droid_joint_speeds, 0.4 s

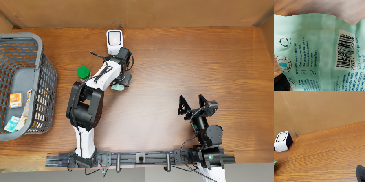R joints 5 2 0 -3 -4 18, 245 -217 180, 99 16 -6, 13 -93 -34, 99. L joints -21 121 88 -52 -5 -5, 393 106 34, 12 5 -99, -25 -96 -8, 66. Camera 37 40 896, 32 -3 -95, -3 -100 2

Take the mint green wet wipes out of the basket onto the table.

[0.00, 0.00, 0.00, 0.00, 0.00, 0.00, 0.00, 0.01, -0.01, -0.01, 0.01, 0.01, 0.01, 0.37]
